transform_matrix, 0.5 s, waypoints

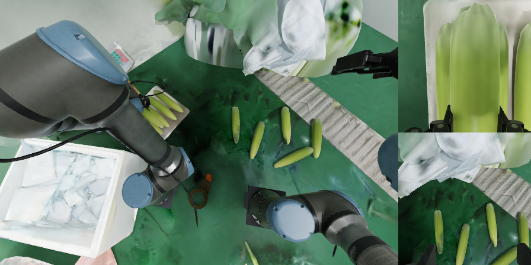R 377 -300 672, 48 2 -88, 1 -100 -2, 87. L 402 458 188, 1 3 -100, 86 -51 -1, 45. Camera 77 4 1003, 28 12 -95, 16 -98 -8
right matrix: 0.877 0.012 0.480 0.377 0.001 -1.000 0.023 -0.300 0.480 -0.020 -0.877 0.672; gripper: 0.087
left matrix: 0.510 0.860 0.012 0.402 0.860 -0.510 0.032 0.458 0.033 -0.006 -0.999 0.188; gripper: 0.045

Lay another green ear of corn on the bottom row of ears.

right gripper: 0.088
left matrix: 0.506 0.863 0.013 0.402 0.862 -0.506 0.032 0.458 0.034 -0.005 -0.999 0.170; gripper: 0.022
